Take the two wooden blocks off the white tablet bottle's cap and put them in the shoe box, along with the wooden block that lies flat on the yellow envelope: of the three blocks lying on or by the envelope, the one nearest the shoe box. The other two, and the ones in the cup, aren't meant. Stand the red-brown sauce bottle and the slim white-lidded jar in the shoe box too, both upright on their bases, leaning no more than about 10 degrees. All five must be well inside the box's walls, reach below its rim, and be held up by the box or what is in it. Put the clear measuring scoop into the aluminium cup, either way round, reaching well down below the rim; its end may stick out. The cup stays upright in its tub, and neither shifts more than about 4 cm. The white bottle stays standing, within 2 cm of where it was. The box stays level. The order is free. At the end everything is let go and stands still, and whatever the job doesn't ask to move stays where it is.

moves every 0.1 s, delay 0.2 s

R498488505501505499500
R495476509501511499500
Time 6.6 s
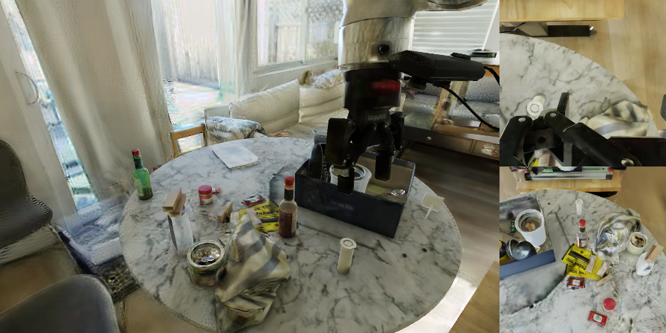C528 R541557335503597478418490443088e638466287

R491473519501513498500
R488481525501513498500
R484492530501513498500
R483495531501513498500
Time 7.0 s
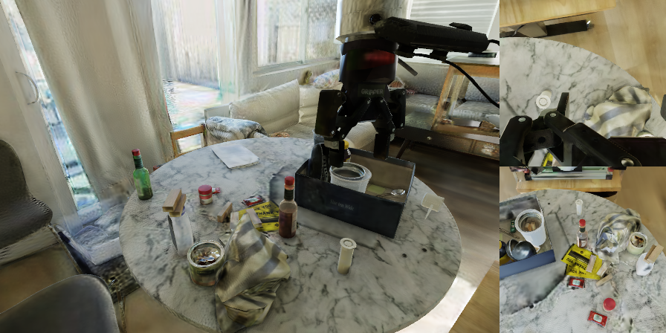C528 R538549341501598479410491457088e636465287

R484499531502513498500
R484501531502513498500
R483505530502513498500
R483506531502513498500
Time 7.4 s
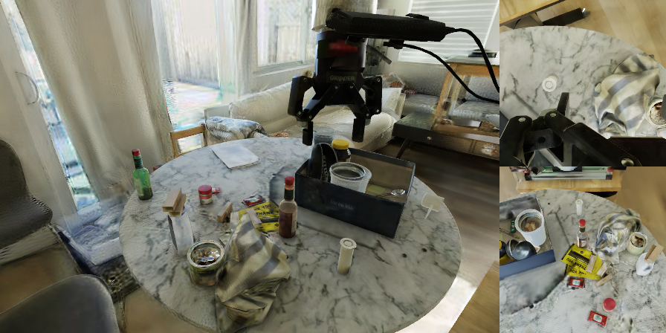C528 R532548354499598481403494476088e626463294

R484508531502513498500
R484509530501514499500
R484510529501514499500
R484512529502513498500
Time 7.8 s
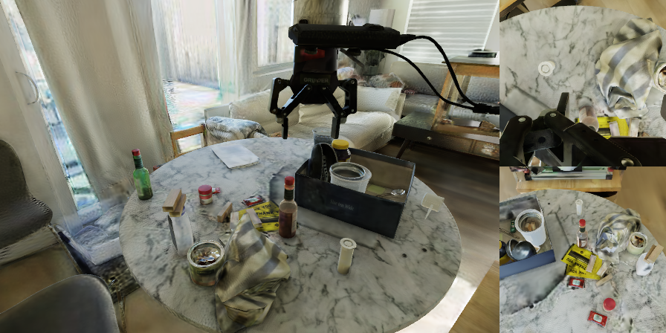C528 R525551367498599483400497496088e618462303

R485514529502513498500
R485515528502513498500
R486516528502513498500
R485517527502513498500
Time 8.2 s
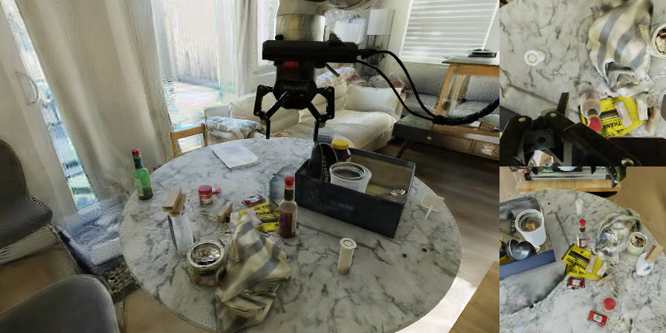C528 R518556379496599486401499516088e610462312

R485519526501513499500
R487520526501513499500
R487521525502513498500
R487521524502513498500
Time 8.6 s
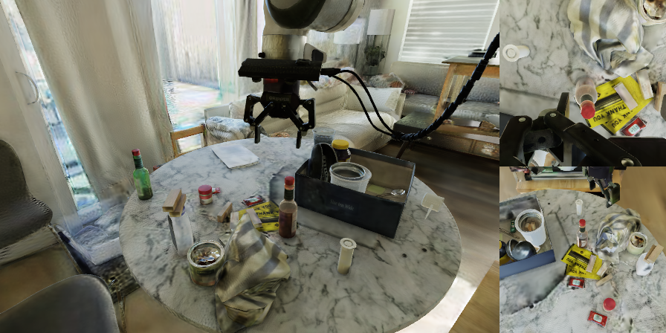C528 R513564390496599488407500536088e604465322

R487523523502513498500
R488524523502513499500
R489526521502513499500
R489527519502514498500
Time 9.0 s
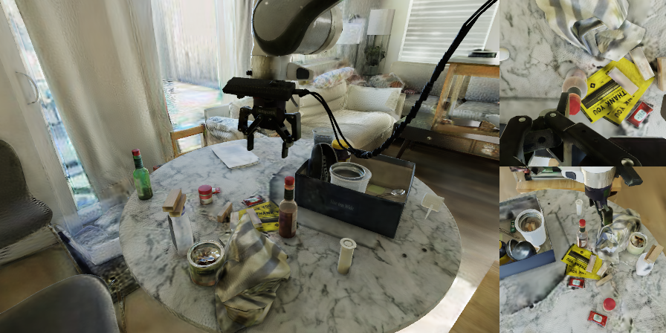C528 R507574399496600491416502554088e597469332

R490528518502514498500
R490529518502513498500
R493530516502513499500
R493531514502513499500
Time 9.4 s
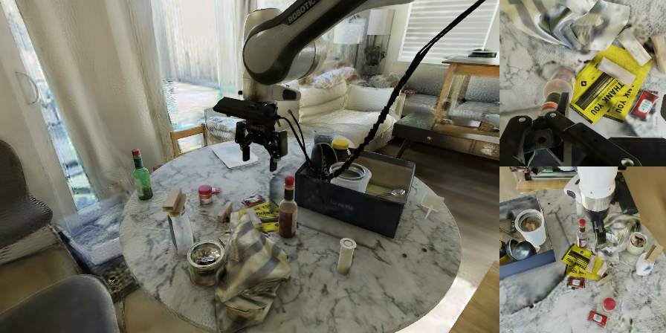C528 R503586407497600494429502570088e591474339

R493532511502513499500
R494531510502513498500
R496518507501507499500
R498515505501506499500
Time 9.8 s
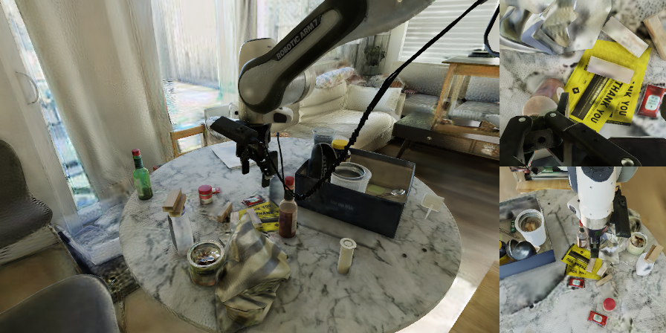C528 R501600412498600497444502583088e585480345

R499515504501508499500
R498521503501508499500
R497515503501505499500
R499508503501504499500
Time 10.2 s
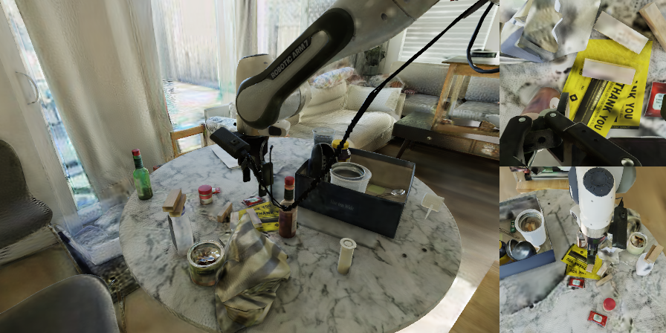C528 R500607414499600498454502589088e581484348

R499507502501504500500
R500510501501503500500
R500509501501503500500
R500507501501503499500
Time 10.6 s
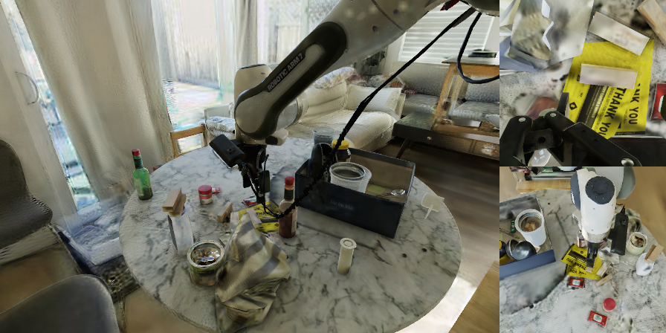C528 R500612414500600499459501591088e579486349

R499507501501503499500
R499508502501503500500
R500506502
R500502501
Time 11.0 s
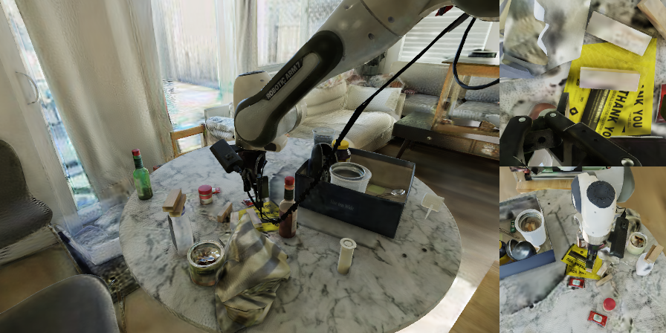C528 R500615414500600499463501593088e578488349

hold
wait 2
R500510500500502499500
R500521501500503499500
R499519502
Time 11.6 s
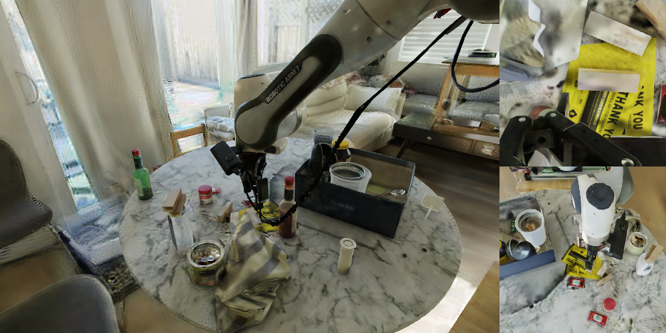C528 R500617415500600500465500594088e577489350

R499515503
R500511501500501500500
R500516500
R499515501500501500500
